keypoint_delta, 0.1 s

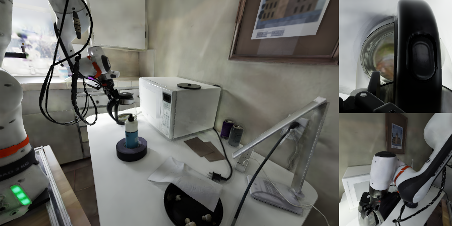R -362 294 892, 15 96 22, -77 -2 63, 88. Camera 460, 2 37 93, 100 -6 0

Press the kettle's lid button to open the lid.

R501437495508498495502503501
